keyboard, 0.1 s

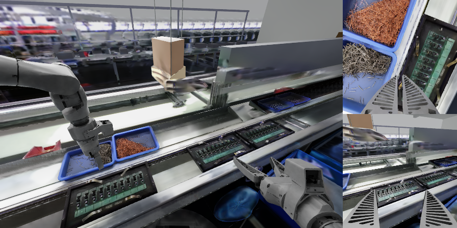R 290 409 327, 1 36 93, 100 1 -1, 119. L -321 521 395, 0 100 -1, 68 0 -73, 10. Base. Camera 595, 0 54 84, 100 1 0

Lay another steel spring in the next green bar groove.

L> a11 f1 w2 e3 x1
